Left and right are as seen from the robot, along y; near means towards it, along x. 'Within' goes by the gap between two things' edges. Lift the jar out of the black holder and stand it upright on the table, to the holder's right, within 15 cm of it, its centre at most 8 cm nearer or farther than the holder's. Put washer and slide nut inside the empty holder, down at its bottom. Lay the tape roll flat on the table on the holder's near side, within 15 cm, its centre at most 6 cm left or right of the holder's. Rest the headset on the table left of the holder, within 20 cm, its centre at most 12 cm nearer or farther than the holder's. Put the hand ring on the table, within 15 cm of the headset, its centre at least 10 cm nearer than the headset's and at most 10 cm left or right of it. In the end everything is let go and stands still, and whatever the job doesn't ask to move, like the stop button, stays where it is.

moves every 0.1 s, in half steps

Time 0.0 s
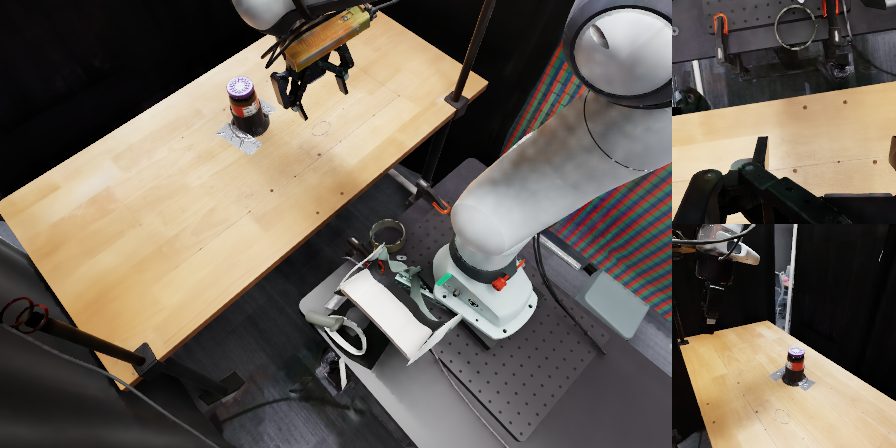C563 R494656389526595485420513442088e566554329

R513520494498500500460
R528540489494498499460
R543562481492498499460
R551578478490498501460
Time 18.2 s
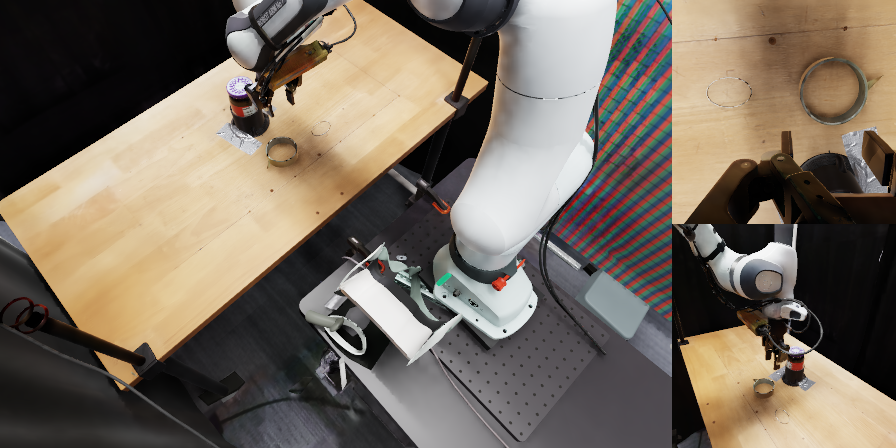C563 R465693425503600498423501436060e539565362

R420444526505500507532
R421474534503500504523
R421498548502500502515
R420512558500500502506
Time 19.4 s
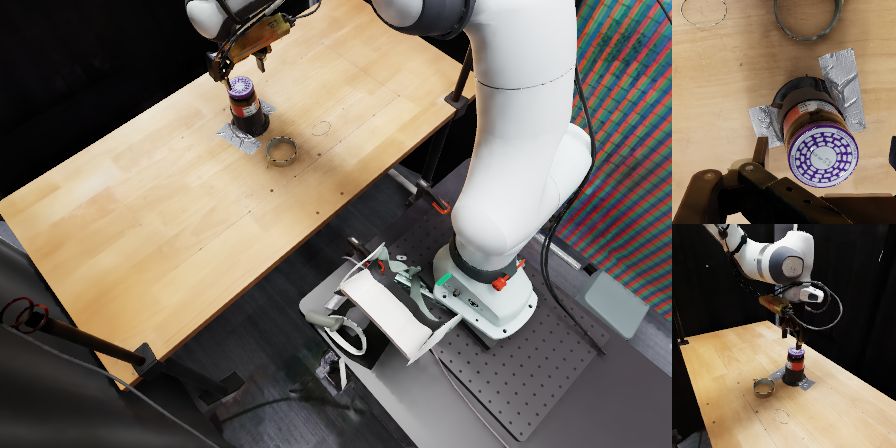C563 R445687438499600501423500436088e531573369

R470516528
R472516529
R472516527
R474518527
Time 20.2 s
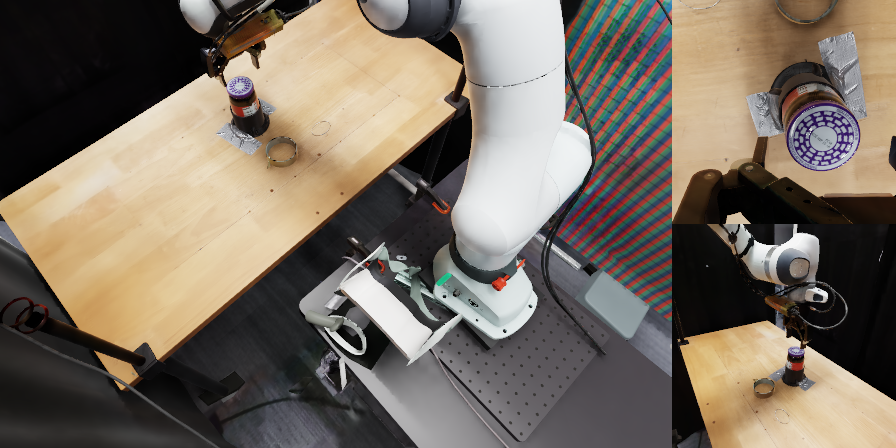C563 R442688442499600501423500437088e528577372

R489514511
R491514511
R491514509
R493510507
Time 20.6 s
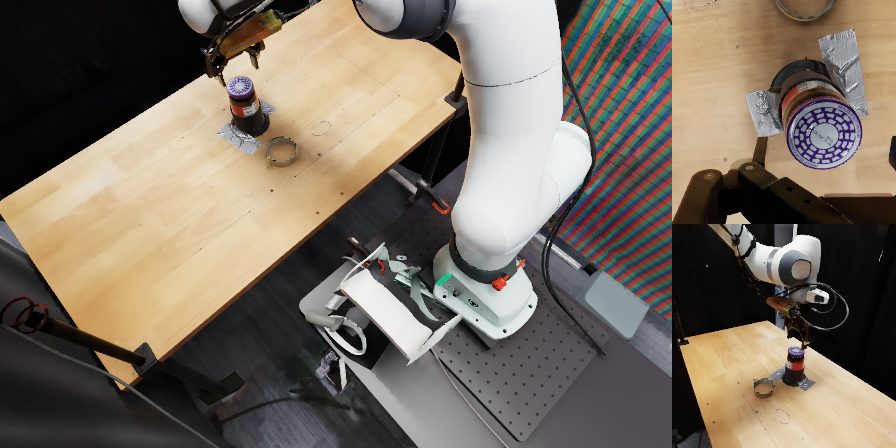C563 R441689443499600501423500437088e527578373

R496506503
hold
hold
R502496498
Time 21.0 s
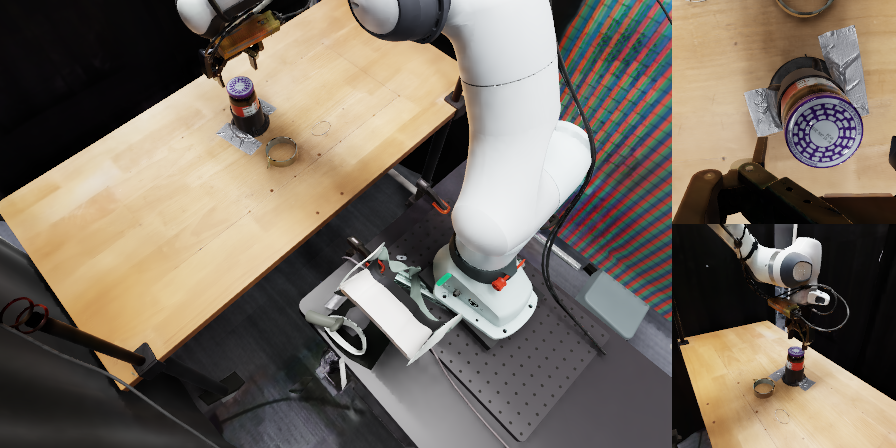C563 R440690443500600501423500437088e526579374

R502496498
R504496499
R504498499
R502498498
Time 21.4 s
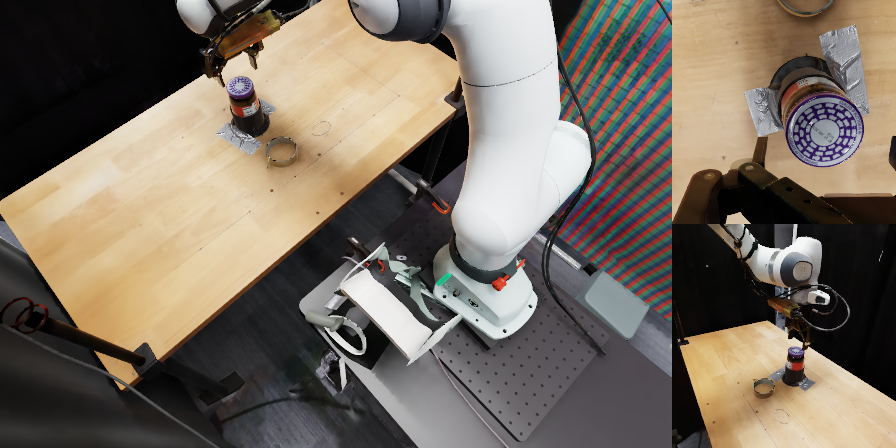C563 R440690444500600501423500436088e526579374

R502498496
R502496496
R502498496
R502498496
R502498496
R502498496
R502498496
R502498496
R502498496
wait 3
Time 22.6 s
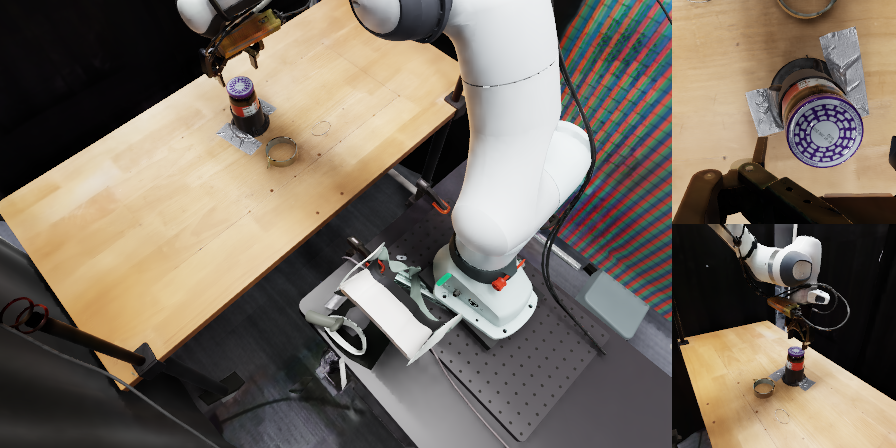C563 R441689443500600501423500436088e527579373

R496522499
R492542501
R490558501
R485570506
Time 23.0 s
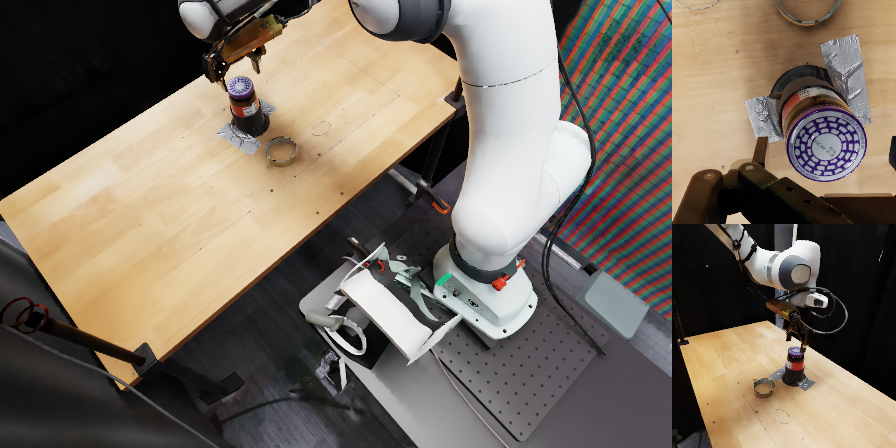C563 R442693442501600500423500436088e526579374

R483558510
R484556514
R484550514
R484546514
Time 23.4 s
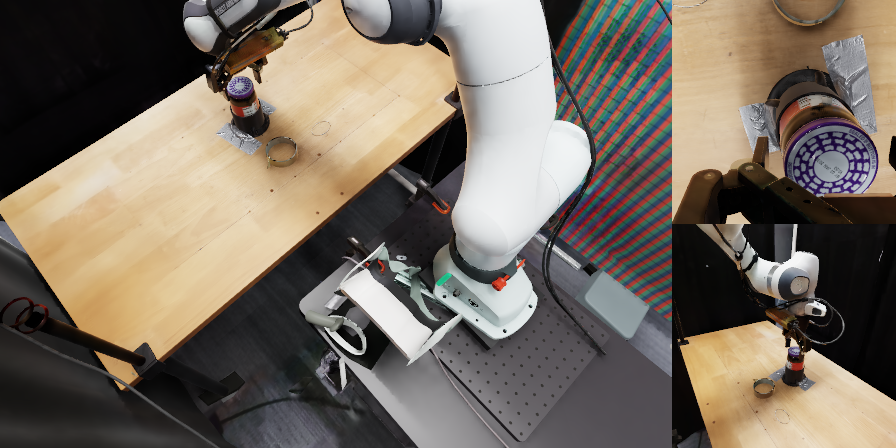C563 R441700441501600499423500436088e524582375

R486538514
R486534516
R486532516
R486532516
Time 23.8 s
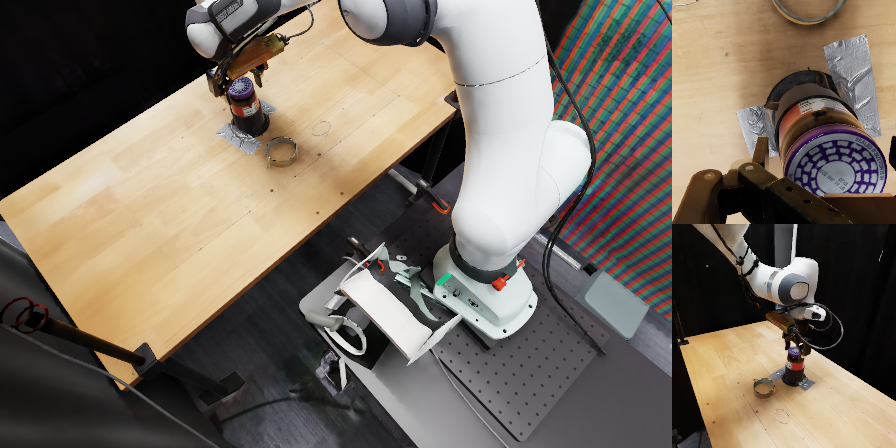C563 R441703441501600499423500436088e524583376

R486534514
R486536514
R486536514
R488530515
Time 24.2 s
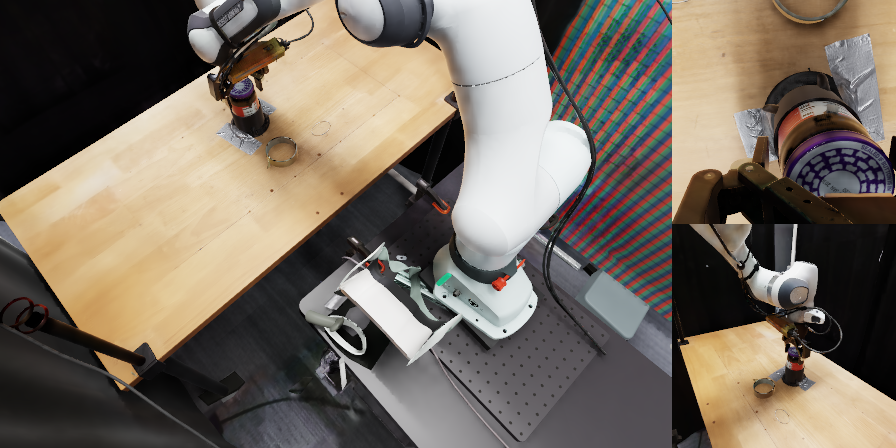C563 R441706441501600499423500436088e523584377

R488522517
R488518517
R486514516
R486514514
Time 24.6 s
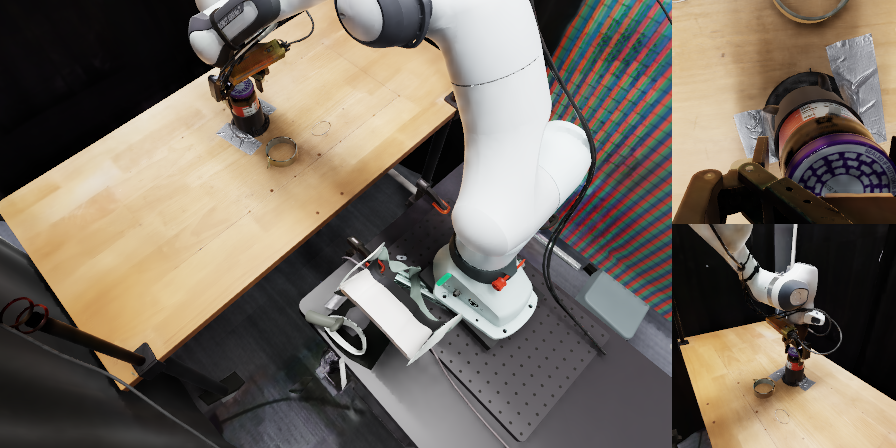C563 R441706441500600499423499436088e523585377

R486514514
R488514513
R491510511
R493506509
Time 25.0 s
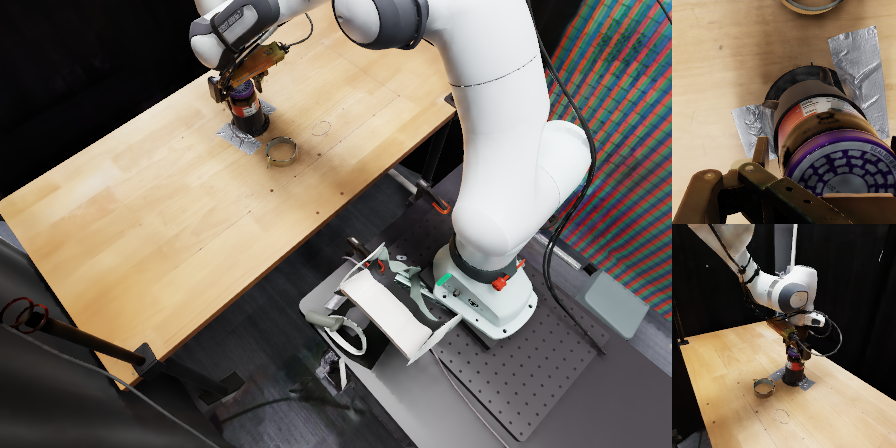C563 R440708443500600500424500435088e522586378

R495500507
R498498504
hold
hold
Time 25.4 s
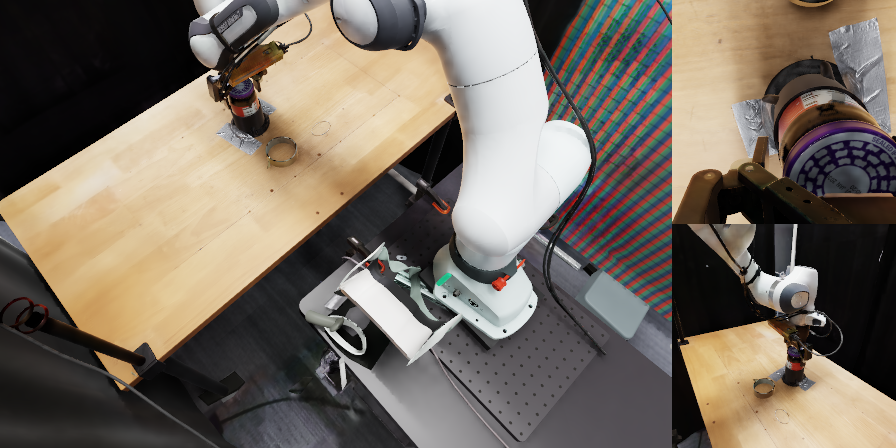C563 R439708444499600501423500436088e522586378

hold
hold
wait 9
R502500498498500498460
R502498498498500500460
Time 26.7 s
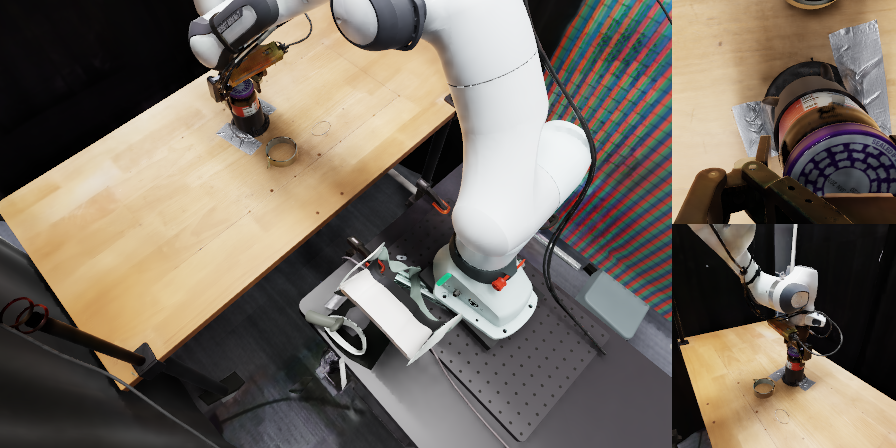C563 R440708443500600501423500436084e522586378

R500498500500500500460
R498498500500500500460
R500502500500500500460
R498502500500500500460
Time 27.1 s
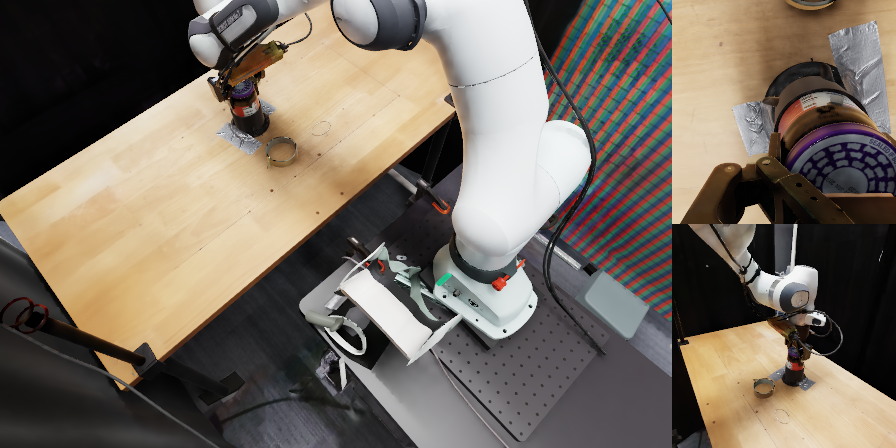C563 R440708443500600500423500436071e522586378

R498502500500500500460
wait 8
R500478500
R500456500
R500430500
R498406502
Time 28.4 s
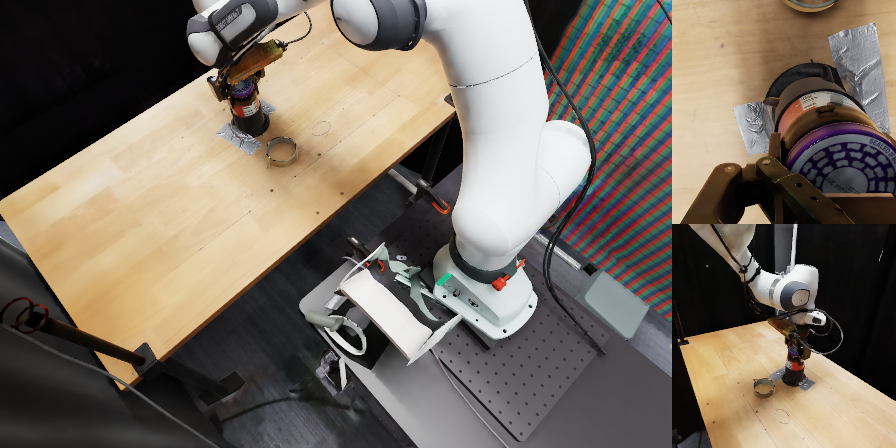C563 R440707443501600500423501436071e522586378

R498384502
R500372500
R504370499
R508372501
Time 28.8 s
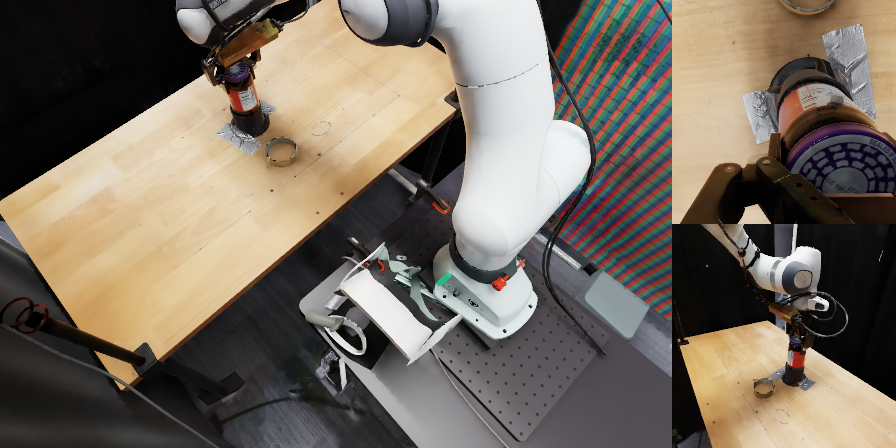C563 R440694444502600500423502436071e524582375

R528388518
R550404535
R546430532
R557452542
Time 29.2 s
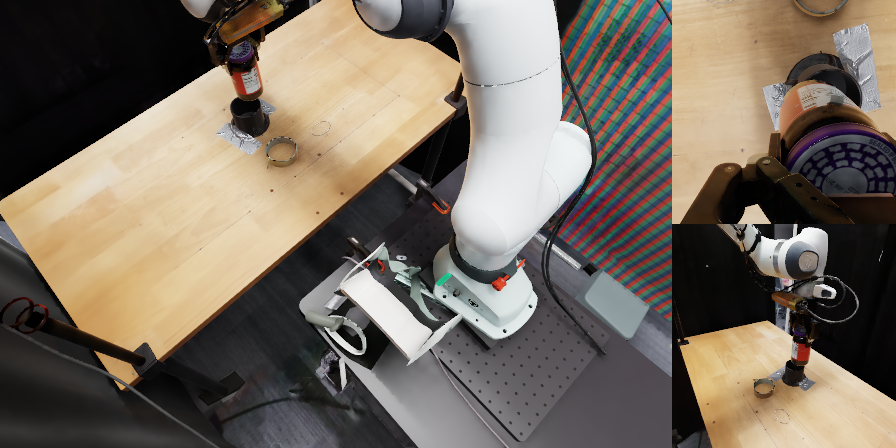C563 R444684448502600501422503437071e528578374

R565466545497496506490
R574474550497496506490
R558472534497496506490
R558474534497496506490
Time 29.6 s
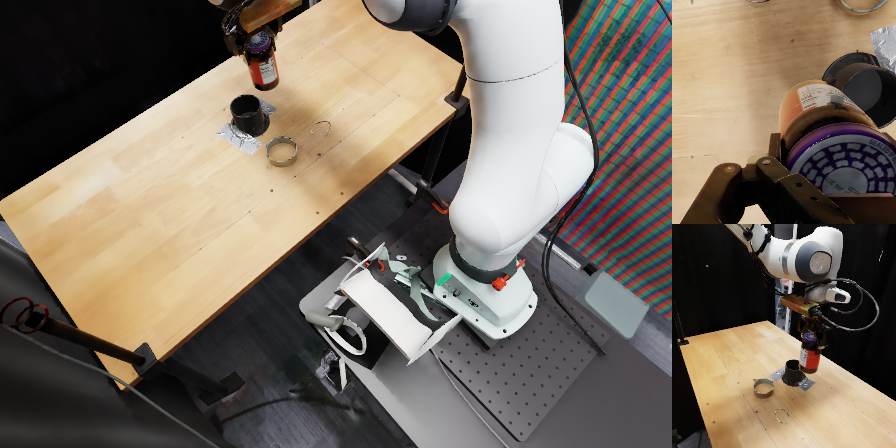C563 R454685457503600501422503437071e531578376

R558476534499496508490
R565478541499496508490
R552476531499496508490
R548492532501496508490
